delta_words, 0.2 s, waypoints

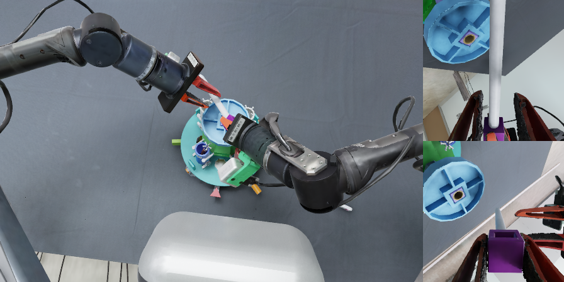R 40 671 218, -47 67 58, -73 -66 17, 24. L -2 686 269, 73 67 -15, 60 -51 62, 25. Camera 1027, 0 96 26, 100 0 0

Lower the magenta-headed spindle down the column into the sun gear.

R right 1 up 2 tipaway 0 close 14 L right 0 open 2
